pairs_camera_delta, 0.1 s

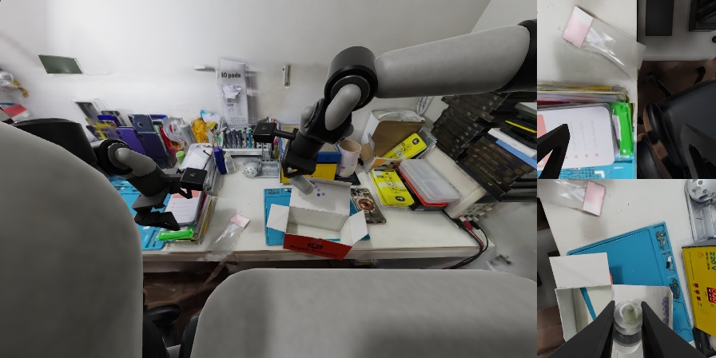R 51 -20 454, -26 49 83, 26 -79 55, 20. L -209 76 436, 24 68 69, 0 71 -70, 89. Base. Camera 549, 0 -70 -72

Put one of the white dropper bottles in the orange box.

R: position x=+35 y=+33 z=-25 rotation rx=-1.6 ry=+3.6 rz=-7.7 grip=-6 | L: rotation rx=+0.0 ry=-0.1 rz=+0.0 grip=-1 | base forward=+0 left=+0 turn_left=+0.0
